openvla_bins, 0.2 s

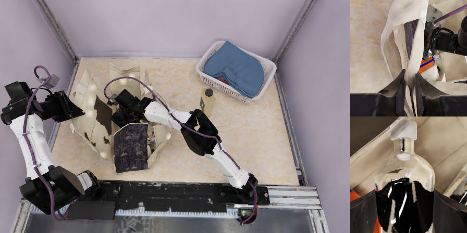R -220 36 1031, -54 19 82, 51 -70 50, 72. L -360 -18 831, 41 -26 88, 86 -21 -46, 12. Camera 965, -1 -48 -88

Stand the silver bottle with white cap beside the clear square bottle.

129 128 128 128 128 127 89 128 128 128 128 128 128 0
